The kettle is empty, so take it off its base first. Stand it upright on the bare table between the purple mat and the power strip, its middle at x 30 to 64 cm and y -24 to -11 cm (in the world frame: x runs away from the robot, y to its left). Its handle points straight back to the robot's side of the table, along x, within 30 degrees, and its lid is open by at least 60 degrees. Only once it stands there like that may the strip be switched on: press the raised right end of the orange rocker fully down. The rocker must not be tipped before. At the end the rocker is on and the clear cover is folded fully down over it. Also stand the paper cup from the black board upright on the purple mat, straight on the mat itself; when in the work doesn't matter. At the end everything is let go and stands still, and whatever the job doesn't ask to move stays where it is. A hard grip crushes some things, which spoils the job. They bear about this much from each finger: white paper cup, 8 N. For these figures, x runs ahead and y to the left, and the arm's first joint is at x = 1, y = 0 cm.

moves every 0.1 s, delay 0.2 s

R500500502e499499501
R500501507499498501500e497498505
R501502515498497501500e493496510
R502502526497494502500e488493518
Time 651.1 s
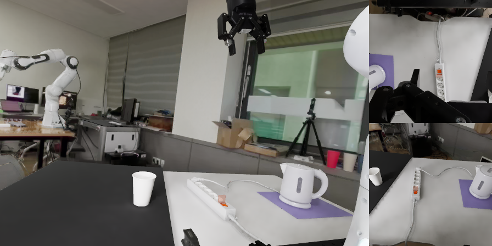C503 R540457386527596497408525470088e583393286

R504503538495492503500e483491527
R506503549494490505500e479489536
R508505559493488506500e477488546
R511508567492486507500e477488554
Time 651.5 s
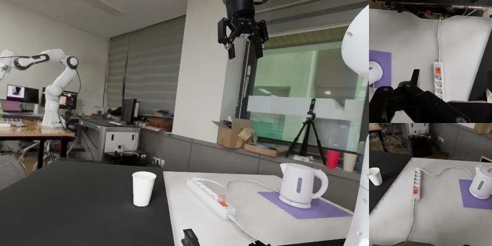C503 R541459392526597496409523465088e581392290

R516512574492485508500e480489562
R521516580492484510500e483492569
R528520584492483511500e489495575
R536524587493483513500e496499579
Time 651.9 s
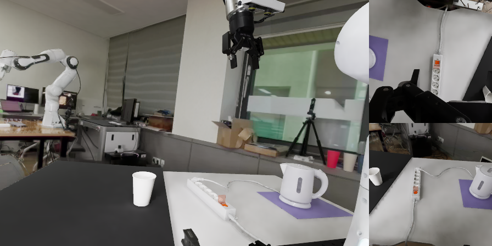C503 R547463412520598493414514451088e576389305

R544528589494482514500e504504582
R554532590496482515500e512509583
R564536588498482516500e521514582
R573540585500482516500e528520580
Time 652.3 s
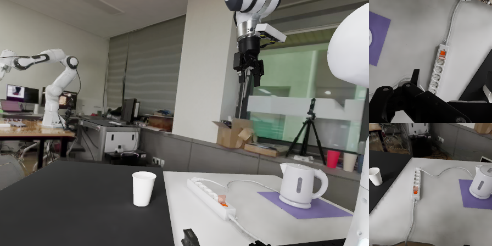C503 R562472436510599490423502436088e576389325

R581543580501483516500e537525576
R588546574503483516500e546530571
R594549567506484517500e554534564
R597551559507485516500e558538556
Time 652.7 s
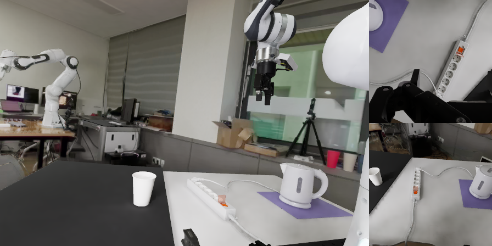C503 R588486457499599490435492425088e584394345

R597551550509486515500e559541547
R595549541510487513500e559542539
R592548533511488511500e558543530
R588545526512490510500e556542523
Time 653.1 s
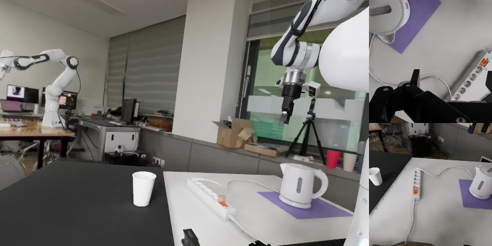C503 R616501468489599494445489417088e598403358

R581542520512491509500e552541517
R573538515511492508500e547539512
R563532512511493506500e541535508
R552526510510494505500e534530505
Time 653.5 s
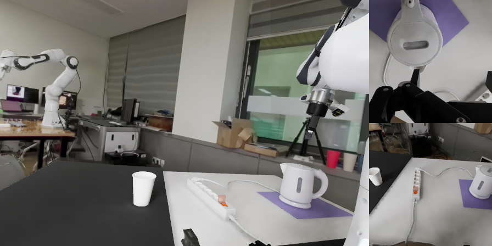C503 R647518471481598502454493411088e614414364

R539519510509496504500e526524503
R525510510507497503500e517518502
R512503511505497502500e510511502
R504497512504498502500
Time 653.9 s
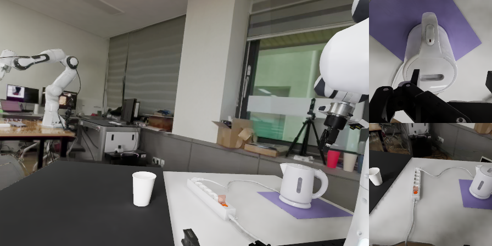C503 R662527470478597507458497409088e623421365

R500495511504498502500
R500495509503498501500
R501496508503499501500
R502497507503499501500
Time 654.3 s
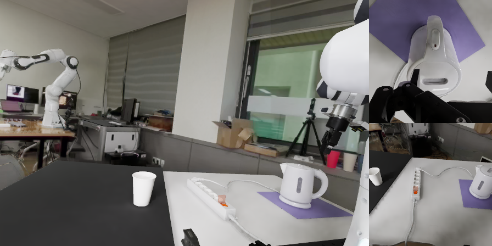C503 R662527471477597508459498409088e624423366

R502498506503499501500
R501499504
R501500502
hold
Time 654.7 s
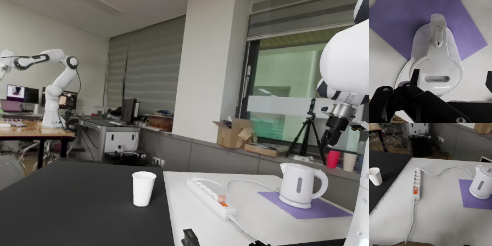C503 R663526473477597510460499409088e625423366

hold
hold
hold
hold
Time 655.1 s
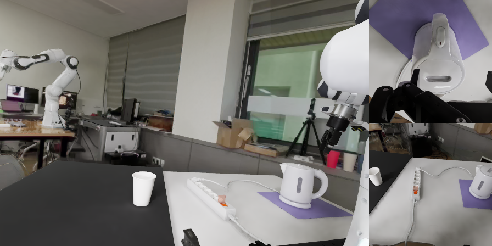C503 R663526473476597511460500408088e625424366

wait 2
R500514500501500505473
R500528502504500510473
R502542503506500514477
R504550504507500516487
R505549506507500516500
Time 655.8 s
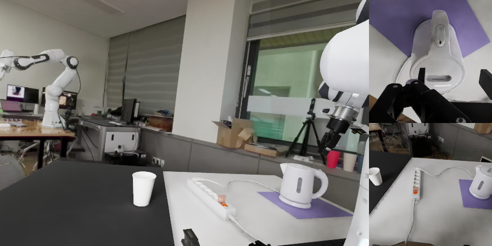C503 R662531473470594513460500408064e628427366

R503545508507500515500
R501538510506500513500
R499531510505499511500
R499519508503499508500
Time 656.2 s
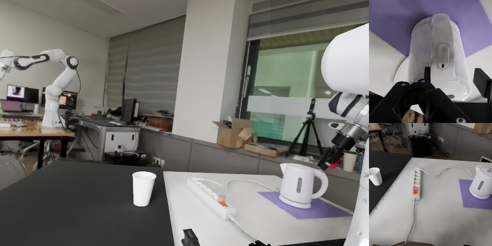C503 R663545473457588519459500409061e635437366

R497514506502498506500
R495511504501498504500
R494510503500498504500
R494507501499498503500
